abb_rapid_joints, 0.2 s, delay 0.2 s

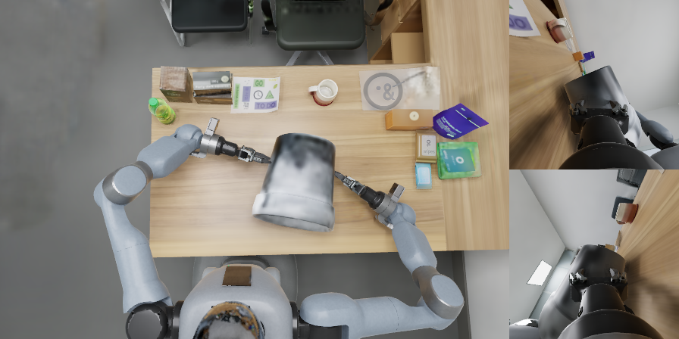R joints -48 15 -27 74 116 -24 -76, 410 -326 892, 52 85 12, 25 -2 -97, 80. L joints 155 70 -72 -62 -133 25 74, 451 -97 901, -27 -96 -4, -28 4 96, 80. Camera 284 -42 2089, 11 0 -99, 0 -100 0
T_ROB_R: MoveAbsJ [-48.3,15.4,-27.0,73.7,116.1,-23.9,-76.2], vmax, fine, tool0;
T_ROB_R: g_MoveTo 80.0;
T_ROB_L: MoveAbsJ [154.8,69.9,-71.6,-62.2,-132.8,25.3,73.5], vmax, fine, tool0;
T_ROB_L: g_MoveTo 80.4;

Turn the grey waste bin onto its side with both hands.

T_ROB_R: MoveAbsJ [-48.6,14.7,-27.0,74.1,116.3,-24.0,-76.0], vmax, fine, tool0;
T_ROB_R: g_MoveTo 102.9;
T_ROB_L: MoveAbsJ [154.2,68.8,-71.3,-63.6,-132.6,25.0,72.9], vmax, fine, tool0;
T_ROB_L: g_MoveTo 103.2;
